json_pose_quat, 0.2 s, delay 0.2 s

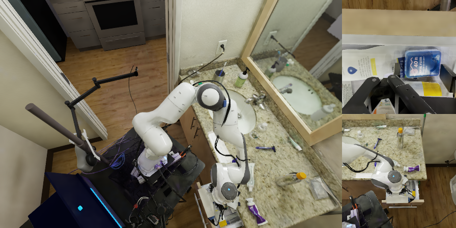R 434 45 -94, 1 0 -100, -85 53 -1, 60. Camera 296 -186 996, -35 39 -85, 74 67 0
{"arm": {"position": [0.434, 0.045, -0.094], "rotation": [0.005, -0.483, 0.875, -0.002], "gripper": 0.060}}

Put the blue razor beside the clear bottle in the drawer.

{"arm": {"position": [0.443, 0.058, -0.008], "rotation": [-0.001, -0.483, 0.876, 0.001], "gripper": 0.061}}
